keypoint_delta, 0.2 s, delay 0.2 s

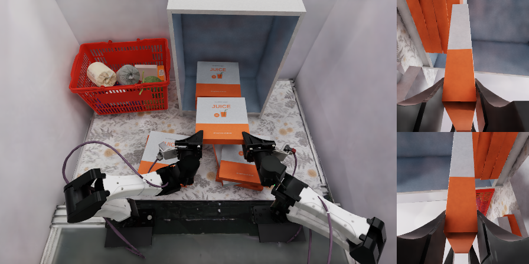R 181 730 417, -10 12 99, 3 99 -12, 35. L 3 736 427, 6 11 99, -1 -99 11, 36. Camera 962, 0 86 52, 100 0 0

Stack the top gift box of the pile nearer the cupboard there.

R487486499523517498519448509 L493478496501523495500452505
